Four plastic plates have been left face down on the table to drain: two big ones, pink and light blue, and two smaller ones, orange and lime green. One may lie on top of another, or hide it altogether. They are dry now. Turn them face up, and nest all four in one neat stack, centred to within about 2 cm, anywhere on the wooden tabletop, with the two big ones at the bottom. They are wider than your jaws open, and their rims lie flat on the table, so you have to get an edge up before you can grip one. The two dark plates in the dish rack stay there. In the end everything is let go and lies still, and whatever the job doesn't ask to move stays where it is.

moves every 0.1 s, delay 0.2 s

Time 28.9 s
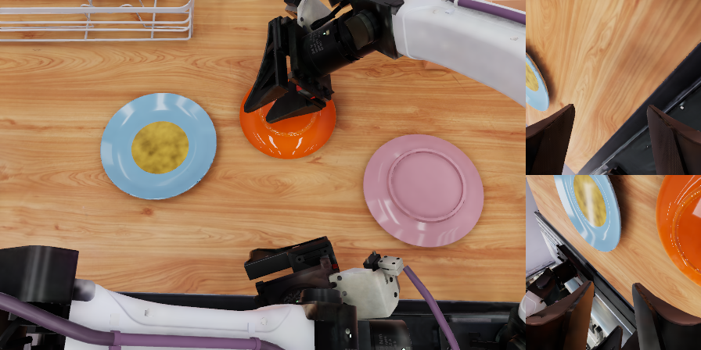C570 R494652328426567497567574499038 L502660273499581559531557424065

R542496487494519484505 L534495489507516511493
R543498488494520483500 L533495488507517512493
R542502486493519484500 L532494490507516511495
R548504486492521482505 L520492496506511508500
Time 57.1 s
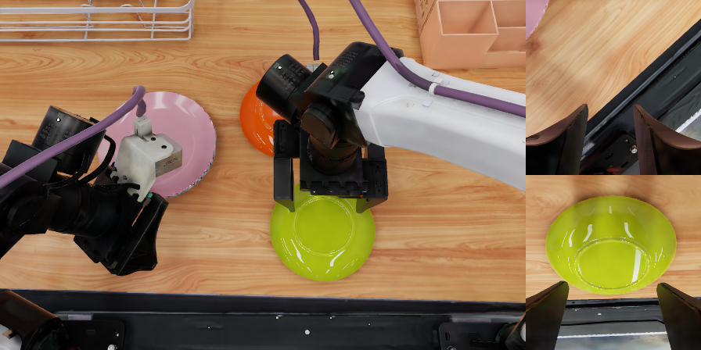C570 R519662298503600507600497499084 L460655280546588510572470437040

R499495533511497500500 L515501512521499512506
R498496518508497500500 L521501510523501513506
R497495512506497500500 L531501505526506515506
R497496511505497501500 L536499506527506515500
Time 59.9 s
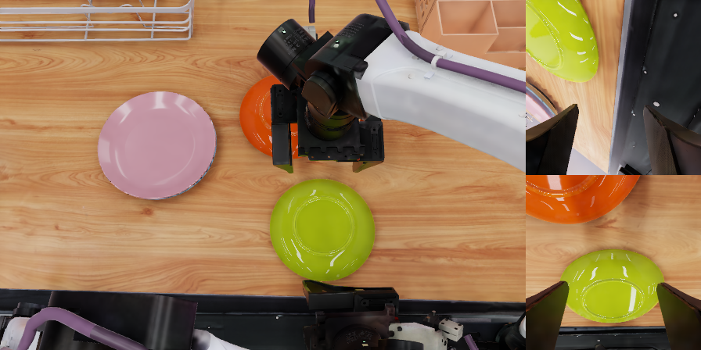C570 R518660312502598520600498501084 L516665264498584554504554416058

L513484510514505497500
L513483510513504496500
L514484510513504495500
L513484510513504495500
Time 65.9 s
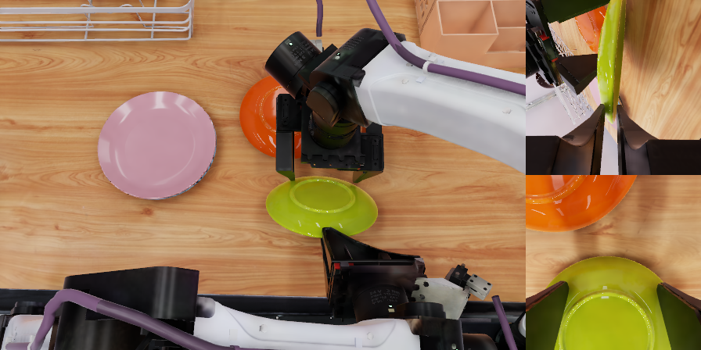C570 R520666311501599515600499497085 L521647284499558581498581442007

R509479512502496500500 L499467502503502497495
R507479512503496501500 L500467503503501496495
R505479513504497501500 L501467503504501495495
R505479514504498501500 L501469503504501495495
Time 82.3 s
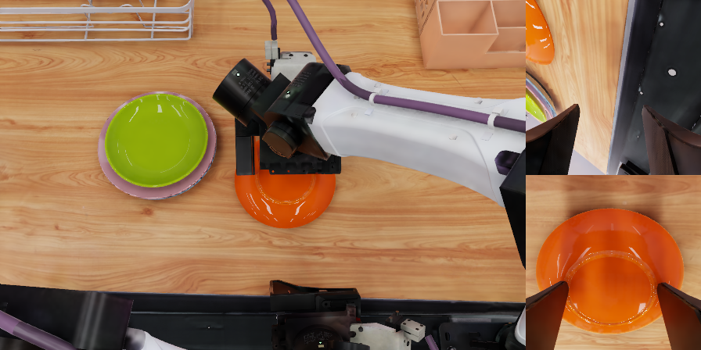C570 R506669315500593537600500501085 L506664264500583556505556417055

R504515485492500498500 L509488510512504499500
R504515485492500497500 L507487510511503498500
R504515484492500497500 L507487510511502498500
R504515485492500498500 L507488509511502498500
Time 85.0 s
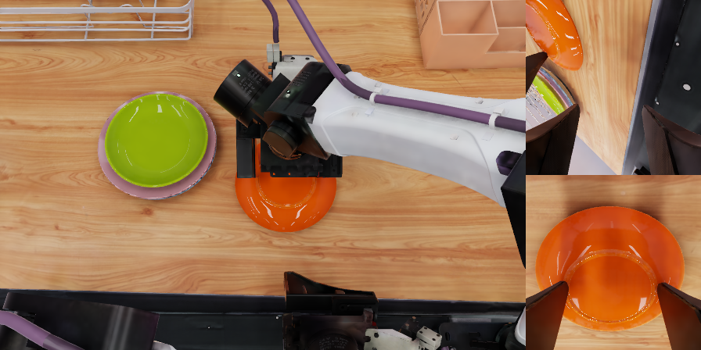C570 R506669313500594534600500500085 L509661266502575566500566425055

R504507492496499497500
R504507492496499497500
R504507493496499497500
R503507493496499497500
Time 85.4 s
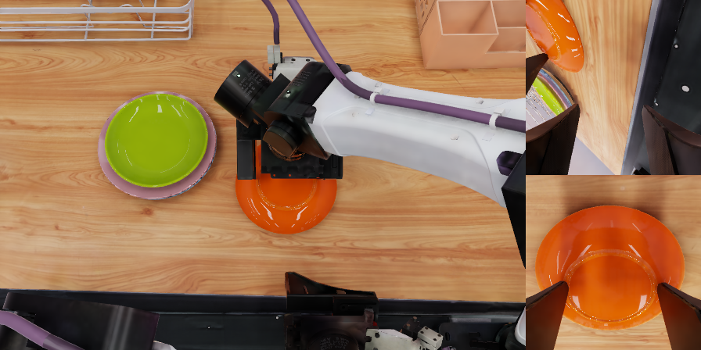C570 R506669313500594533600500500085 L510661266502575566500566425055

R503507494496499497500
R503507494497499497500
R503507496498499497500
R503507497498499497500
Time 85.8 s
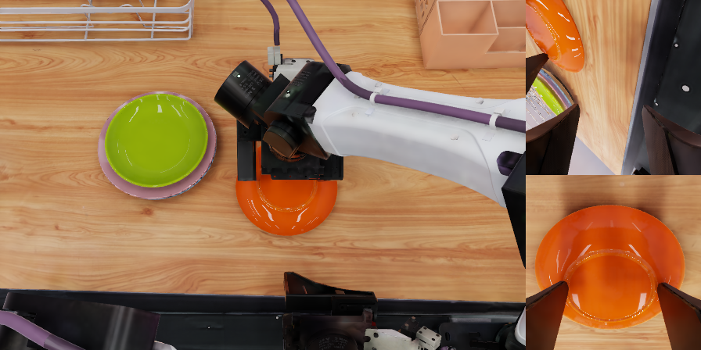C570 R506669312500595531600500500085 L509661266502575566500566425056

R503506498498499497500
R503506498499499497500
R503506498
R503506498
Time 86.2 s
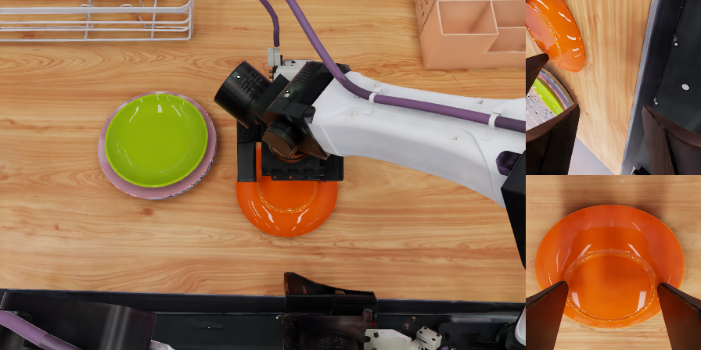C570 R506669312500595531600500500085 L509661266502576565500565424056

R503506498
R503506498
R502506498
R503506498
R503506498
R502497501
R502489504
R502489518
R500489535
R499489539503500501500
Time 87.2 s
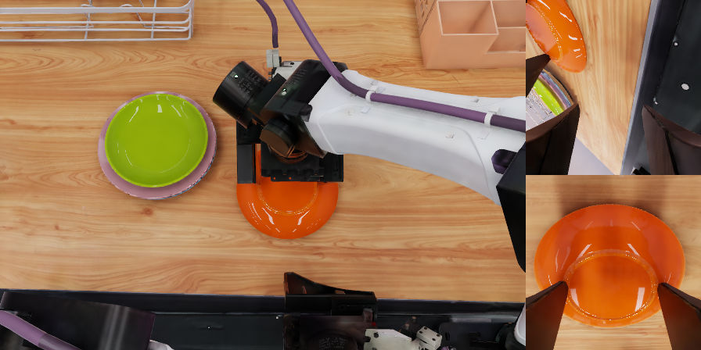C570 R507669310502596528600498501086 L509661266502576565500565424056

R498491551505500502500
R499493558507500502500
R497492553508499502500
R498499544509499502500
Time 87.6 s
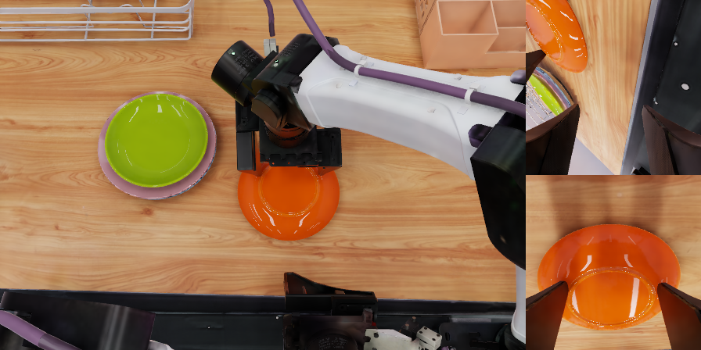C570 R507670315504598522600495501085 L509661266502576565500565424056

R499504533509499502500
R498508528509499502500
R497511526509499502500
R497507521509499502500
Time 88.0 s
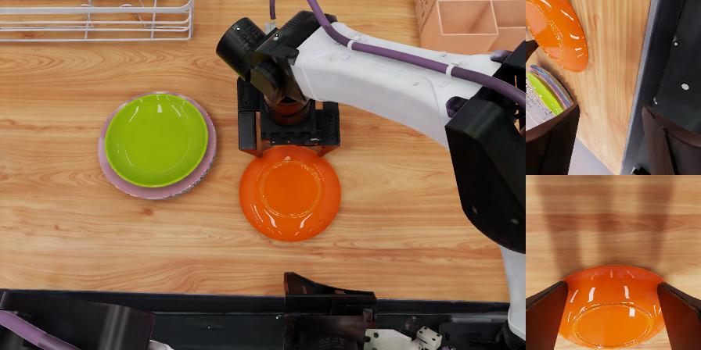C570 R507672322505598521600495501085 L509661266502576565500565424056

R498505517508500502500
R499503513508501502500
R499502511508501502500
R499501508507501502500
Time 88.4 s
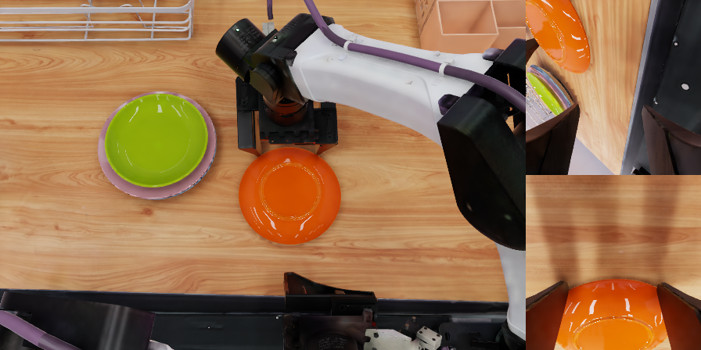C570 R506674324504597522600495502085 L509661266502576565500565424056

R500500505507501501500
R499500497507501501500
R499500490506501501500
R499500481505500500500
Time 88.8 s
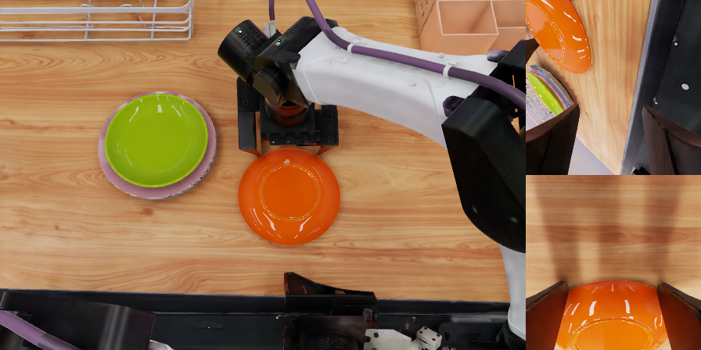C570 R506674324503597524600497502085 L509661266502576565500565424056

R499500478504500500500
R500500479504500500500
R501500484504500500500
R502500488504501500500
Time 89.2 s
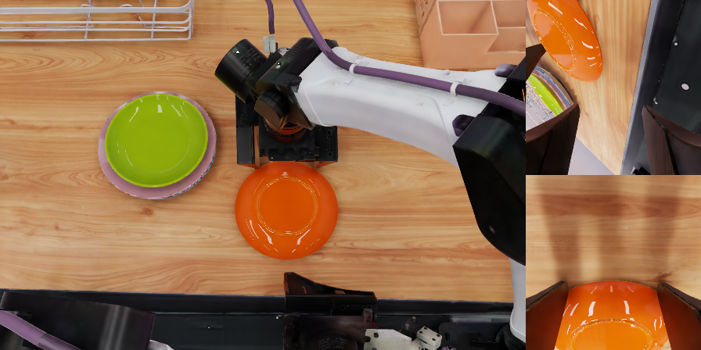C570 R506674318502597526600498501085 L509661266502576565500565424056

R502500492504501499500
R503500493504500499500
R503500494504500499500
R503500493504500499500
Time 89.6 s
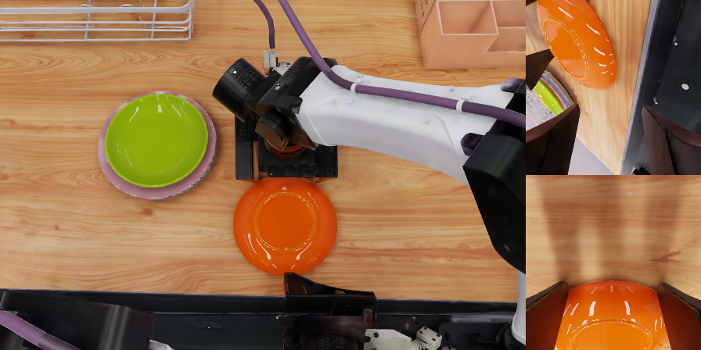C570 R505674313501597526600499501085 L509661266502576565500565424056

R504500493504500499500
R504500495504499499500
R504500498503499499500
R504500501503499499500
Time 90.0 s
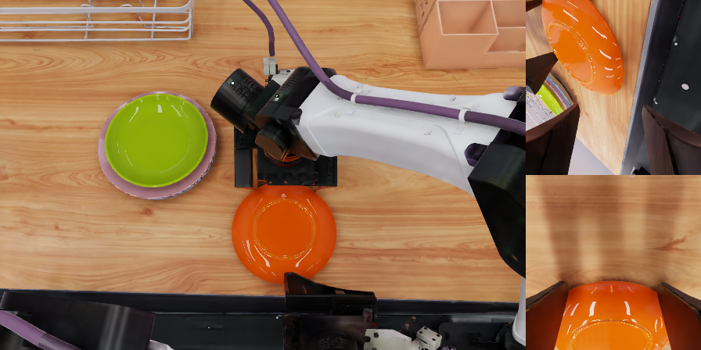C570 R505674310501596527600499500085 L509661266502576565500565424056

R504500502503500499500
R504500502503500499500
R504500502503500499500
R504500502
R504500502
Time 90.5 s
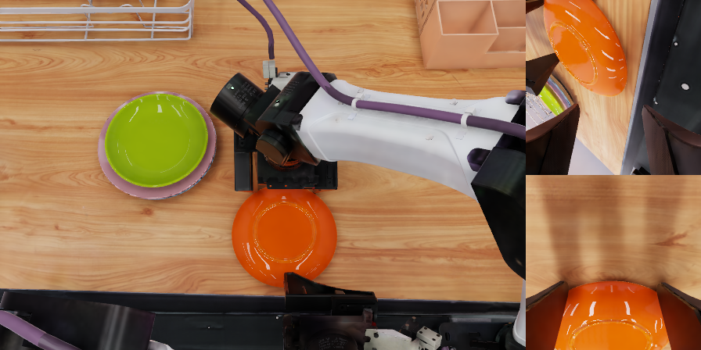C570 R505674309501596527600499501085 L509661266502576565500565424056

R504500502
R504500502
R504500502
R504500502
R504500502
R504500502
R504500503 L499508503503499500500
R504500504501500499500 L498515506506499500500
R504500504 L497522509508499500500
R504499505500500498500 L499526511510499499500
R504500506 L501526512509499499500
R504499506499500498500 L504523512508499498500
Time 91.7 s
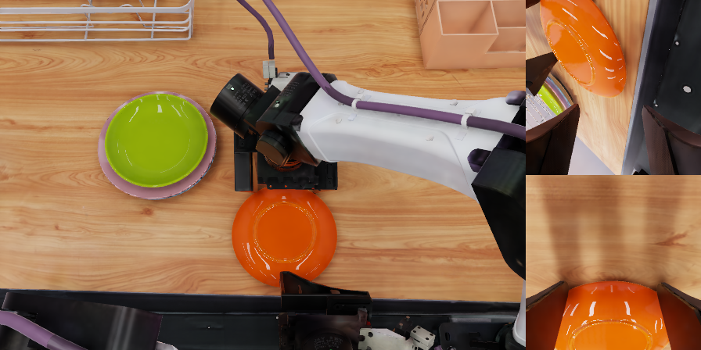C570 R505674309501596527600499501085 L508662266501575566500566425056

R503499507 L505516512506499497500
R503499508498500499500 L505510512505499497500
R503499504 L504506510504499497500
R503499499 L503505508503499498500
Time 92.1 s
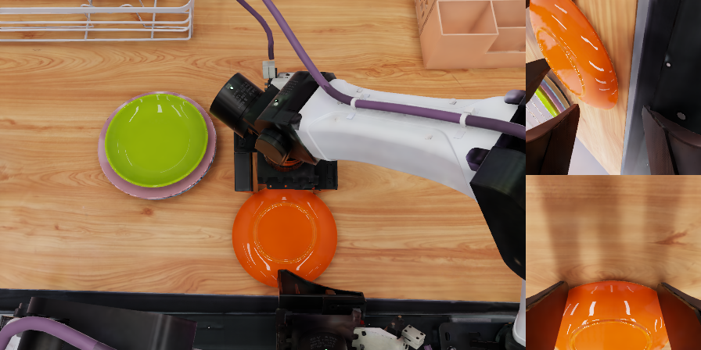C570 R505674309501597526600498501085 L507668268501571570499570429056

R502499494 L503504507
R503499491 L502504506
R503499486 L502504506
R502499483 L502504506
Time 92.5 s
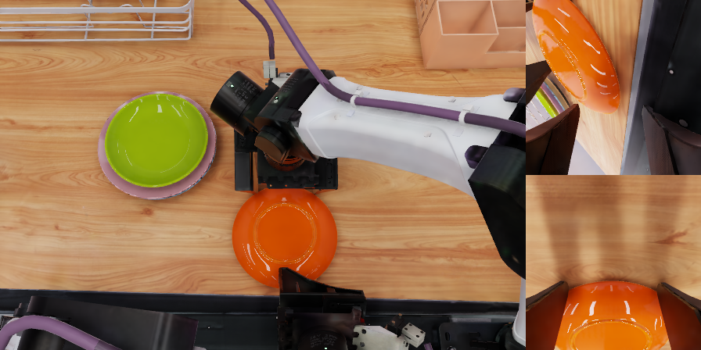C570 R505674309501597525600499500085 L508669269502570571499571430056

R502499483 L502504506
R502499484 L501503506
R503499490 L500503505
R503499495 L499502503
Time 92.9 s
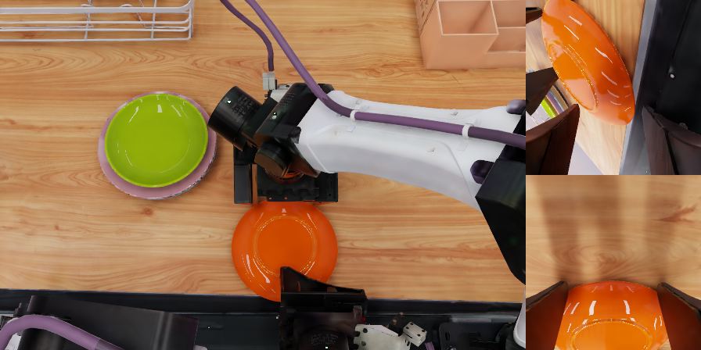C570 R505674304501597524600498501085 L508669269503570571500571430056

R503499497 L499489503506500501500
R503499497 L499476504510500501500
R503499497 L499466504515500501487
R503499497 L500457505519500501487
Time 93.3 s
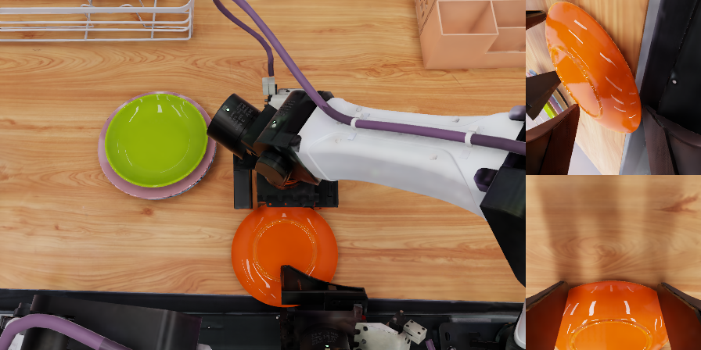C570 R505674302502597525600498500085 L508669270503569572501572431056

R503498497499499499500 L502453507519501500474
R503497497497499499500 L502453508518501499483
R503497499493499499500 L501456512513501500472
R502496501491499499500 L501457515509501499483
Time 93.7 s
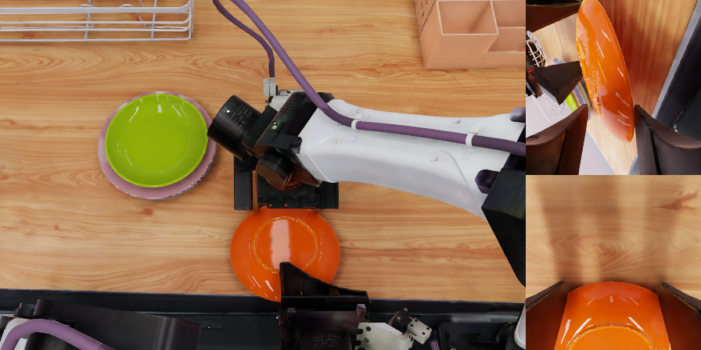C570 R505674302502597525600498500085 L508661272501559581501581441034

R501495506488499500500 L503457519505501498477
R500494509487499500500 L502459521500500497482
R500488519490499501500 L502462523496499497486
R500481531496499501500 L503471520492499497493
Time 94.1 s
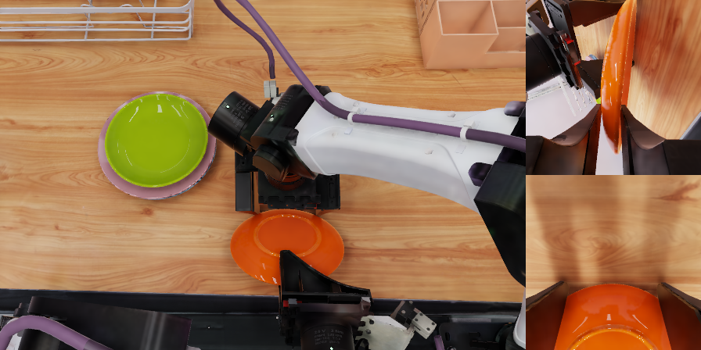C570 R506674300503598518600497500085 L508654276501547588497588453014

R506469540503499502500 L504464515491501498493
R510457547508499503500 L503455510488502498493
R512456543509498503500 L504459503489502498493
R508458541511498504500 L504467498491502497493
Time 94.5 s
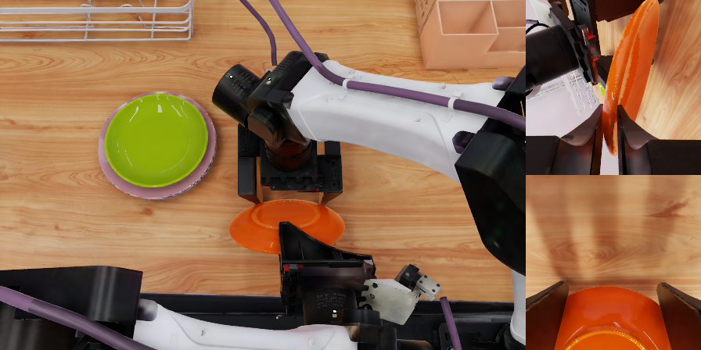C570 R508672304506600507600494500085 L507646285499549587499587451008

R502460538513498505500 L502479495494502498493
R500462536514499506500 L499487495495502499493
R497462536515500507500 L500487495496501498493
R496462537515500508500 L501487495496501497493
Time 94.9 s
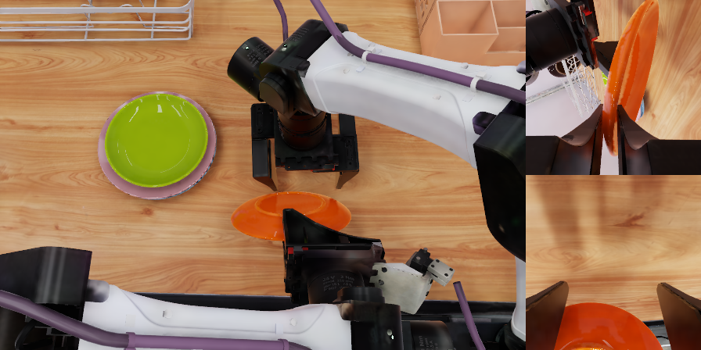C570 R513668308509599505600491502085 L508640286500553585499585447008

R496463537515501508500 L501487496497501496493
R495464537515501507500 L502487497498501496493
R496464536515501507500 L502491498499500497493
R495466535515501507500 L502497499
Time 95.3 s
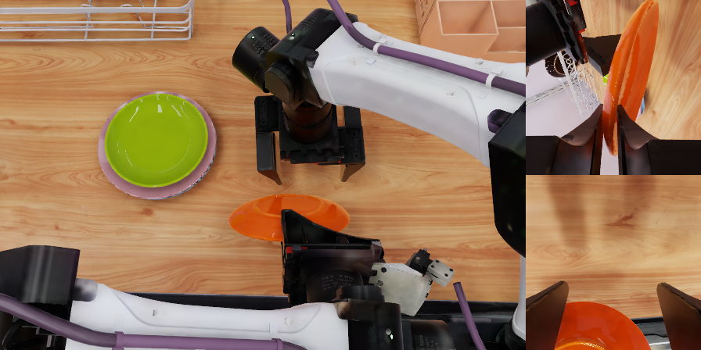C570 R515665310509599506600491503085 L508638286500556583499583444008

R494468533515501507500 L501503499
R493470532514501507500 L500505500
R492470532514501508500 L500505500
R492470531514501508500 L500505500
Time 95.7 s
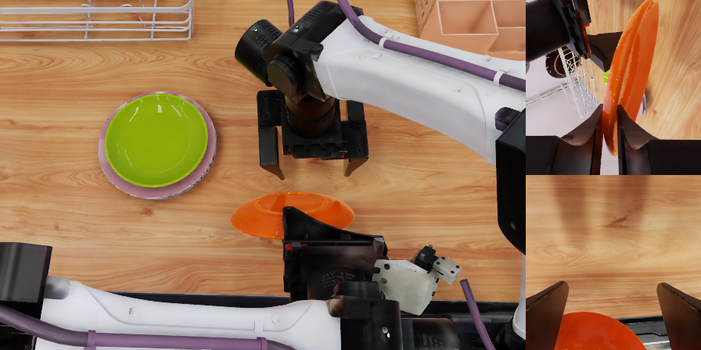C570 R515664311510599507599490503085 L508635286502556583501583444008

R492471531514501508500 L500505500
R493473528513501507500 L500505500
R493482521510500505500 L500505500
R495494511505500503500 L500505500
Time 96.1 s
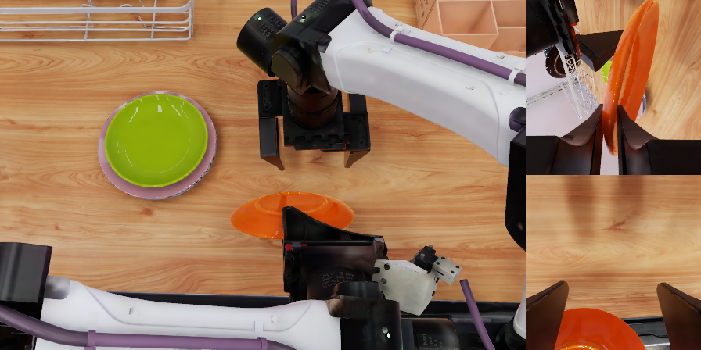C570 R515660314507599512600493502085 L508635286502556583501583444008

R497504504 L500504500
R499507500 L500503500
R500507499
R500507498
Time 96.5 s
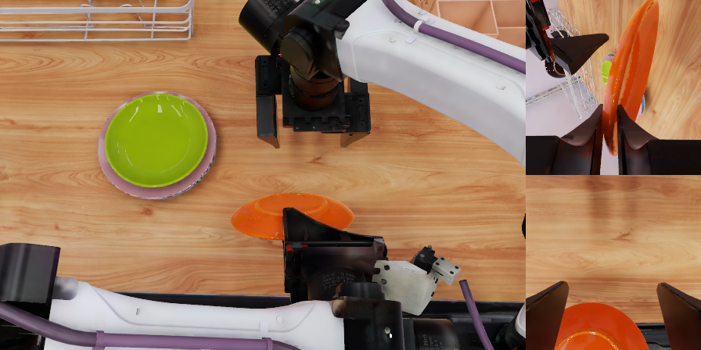C570 R513655319502598520600498501085 L508636286501556583500583444008

R501506497
R501506497
R501506497
R501506497
R501506497
R501504497
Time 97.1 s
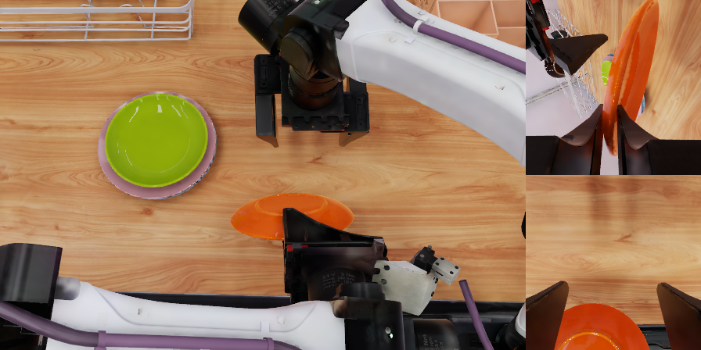C570 R513655319502598520600498501085 L508636286501556583501583444008

R501502497
R501501498
R501501498
R501501498
R501501498
R501501498
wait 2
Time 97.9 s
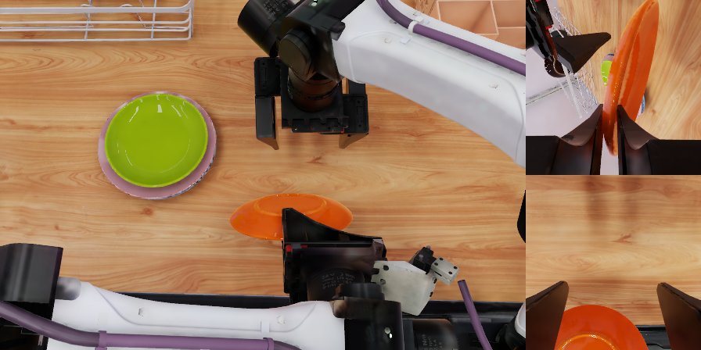C570 R513656319502598519600497501085 L508636286501556583500583444008

hold
hold
R515496500503497500500 L494496503497497495493
R529492500506495500500 L489492506493494491493
R535488501508493501500 L486490508492493488493
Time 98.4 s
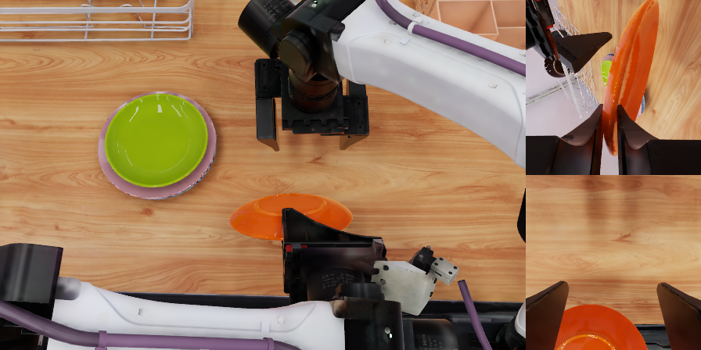C570 R513657318503598518600497501085 L508636286501556583500583444008

R537475507512492504500 L484484509489491483493
R534469513516490506500 L484480509488490480493
R532474512515489505500 L486482507488490481493
R534478511515488503500 L487485506487490481493
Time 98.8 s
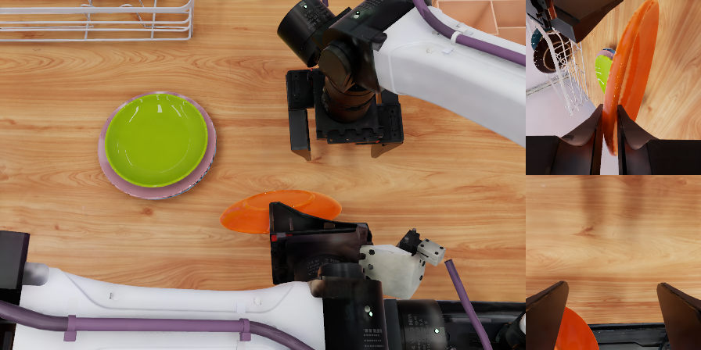C570 R526657316504598518600496504085 L504635288500560580508579440008

R535480511515488503500 L486488506486490482493
R532481510514488502500 L486490505487491483493
R535479510514488503500 L486489505487491481493
R534478511514487503500 L487489504487491480493
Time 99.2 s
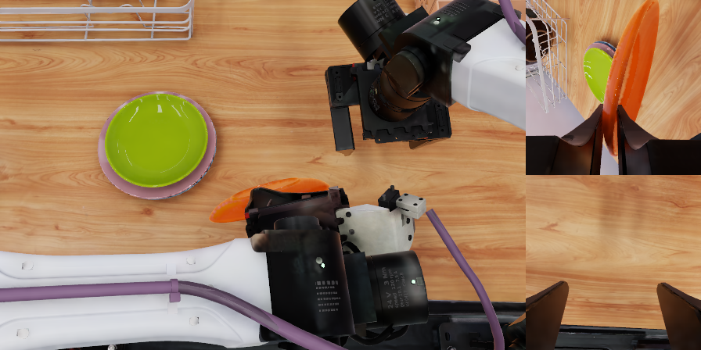C570 R538653317499596527599497511085 L499631291501567574526571435008

R531481510513487503500 L490490503487492481493
R533480509514487503500 L490490504487491480493
R533480509514486503500 L491491504487491479493
R531481509513486502500 L492493503487492480493
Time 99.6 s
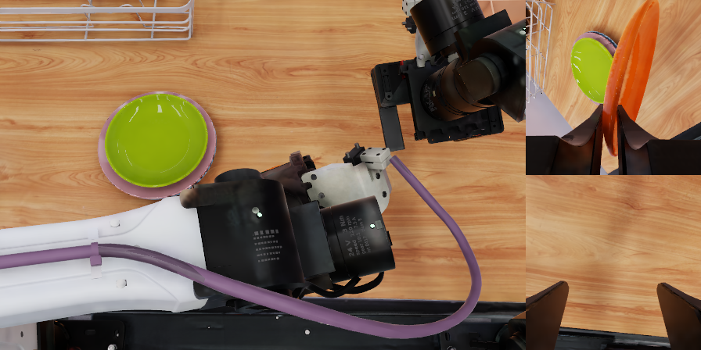C570 R550650318496594534599498517085 L493629294503573569539562433008

R518484509511488502500 L491492505486491478493
R503488510509490501500 L491492506485490476493
R495492508507492501500 L489494507484489474493
R493493508506494502500 L489495507484488472493
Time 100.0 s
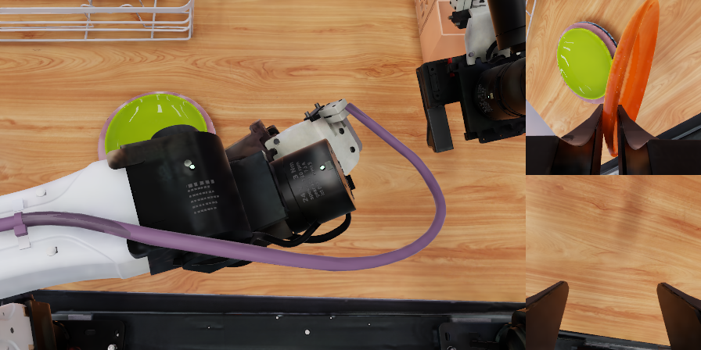C570 R562646319493591541597498523085 L487627297507579561556548432008

R493493508506496502500 L491496506484489471493
R493492508506496502500 L494496506484490470493
R495493507505497501500 L496495506484490470493
R496494505504498501500 L498494507485491469493
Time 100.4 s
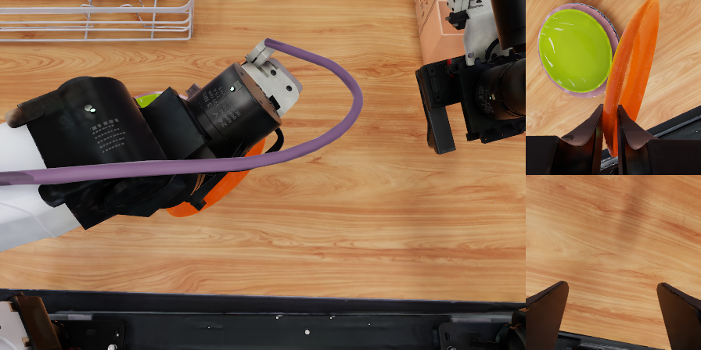C570 R561646320491590542596498527085 L478628302512585552574527439008

R497496503 L499493507486491469493
R499498502 L500492508487492468493
L500491508487492468493
L501490509488492468493
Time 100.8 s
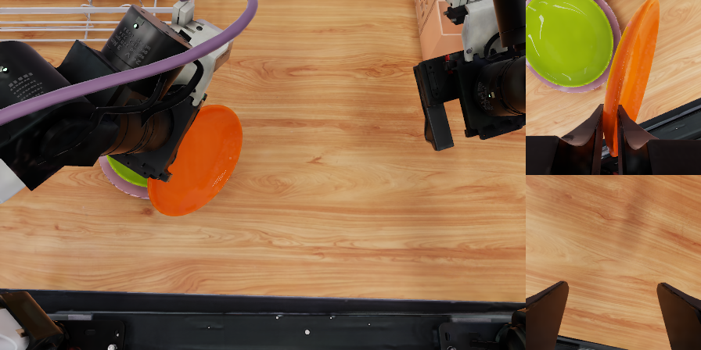C570 R560645321489589545596498529085 L469629305521588543587503451008

L502490509489493468493
L502490510490493467493
L502491510490493467493
L502492512491493467493
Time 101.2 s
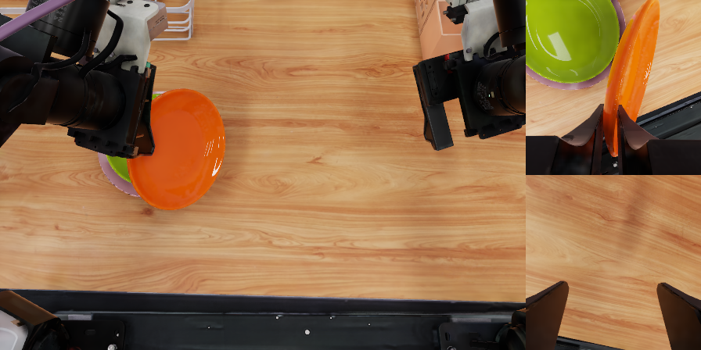C570 R560645321488589545596498529085 L462631309533588535592479468008

L502495513491494467493
L502498514491494468493
L500500514491493468493
L500500515492493468493
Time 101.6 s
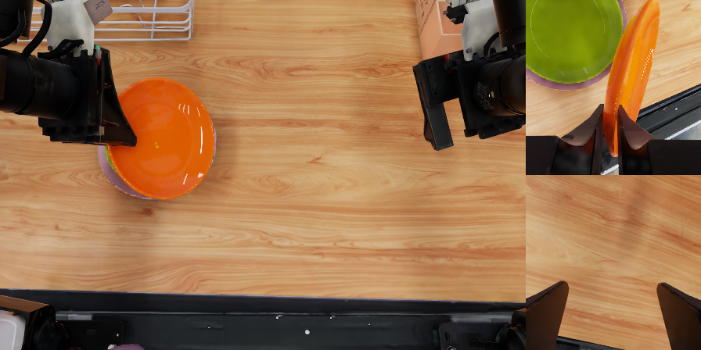C570 R560645321488589545596498529085 L455634312546583532589456486008

L499499516493492467493
L498500517493492467493
L497500517494492468493
L497500517495492468493
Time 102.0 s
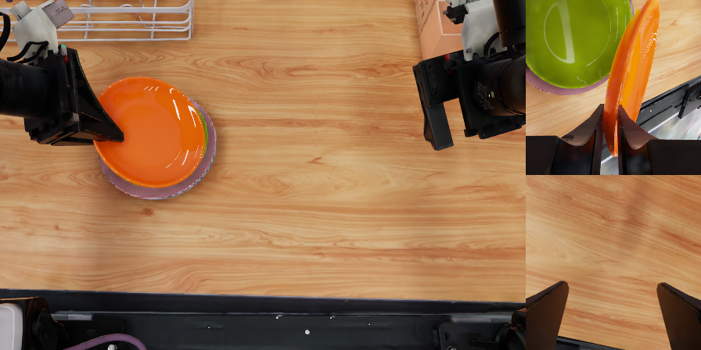C570 R560645321488589545596498529085 L449640316558576529578438506008

L501502515498494472493
L504502512501496476493
L507499510504498481493
L509496509506499484493
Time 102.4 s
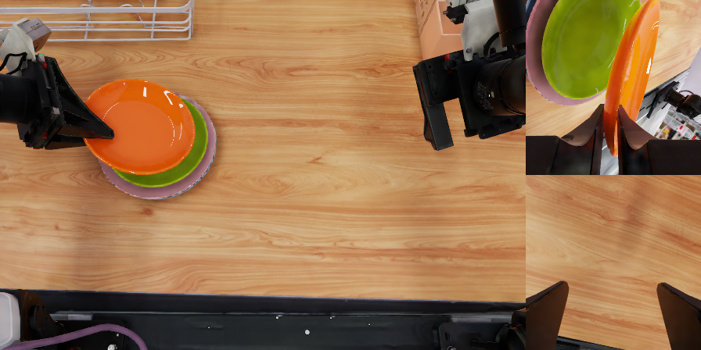C570 R560645321488589545596498529085 L444648319568568528564427523008

L509494509507500486493
L509494508507500487493
L508493507506501487493
L508493506506501488493
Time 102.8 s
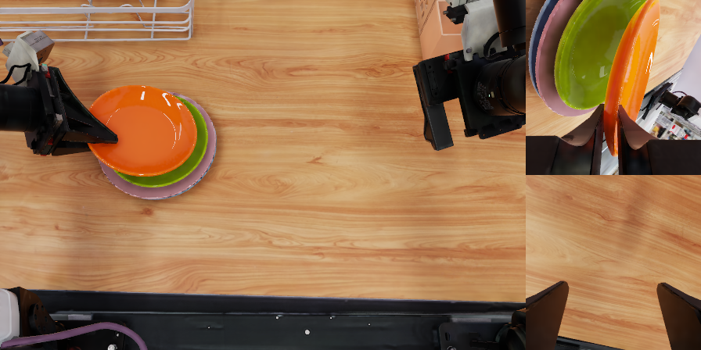C570 R560645321488589545596498529085 L443652319570565528560424525008

L508492506506501488493
L508493506506501488493
L508490506506501488493
L508488506506501488493
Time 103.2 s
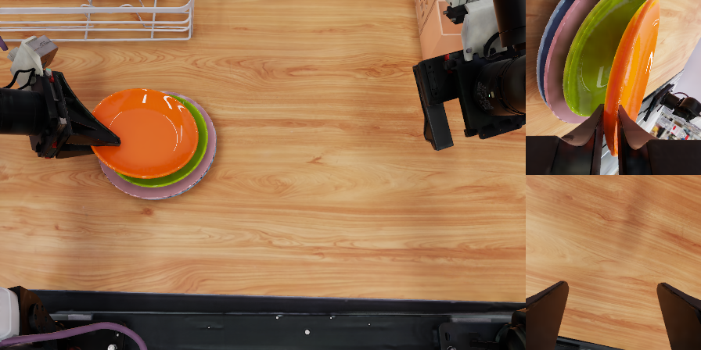C570 R560645321488589545596498529085 L443655320571565528560424525008

L508485505506501488493
L509484505506501488493
L509484504506501488493
L509484504506501488493
